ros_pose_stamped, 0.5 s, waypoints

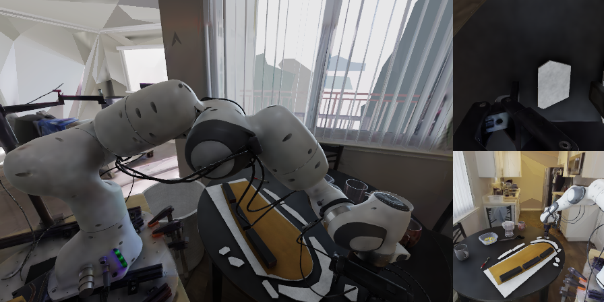R 577 -433 10, 0 1 -100, -26 96 1, 77. Camera 57 -507 627, 52 76 -39, 83 -56 0
pose: {position: {x: 0.5775, y: -0.4331, z: 0.0105}, orientation: {x: -0.133, y: 0.991, z: 0.004, w: 0.003}}
gripper: {position: 0.0766}

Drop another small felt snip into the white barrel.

pose: {position: {x: 0.5770, y: -0.4327, z: 0.0132}, orientation: {x: -0.133, y: 0.991, z: 0.004, w: 0.003}}
gripper: {position: 0.0771}
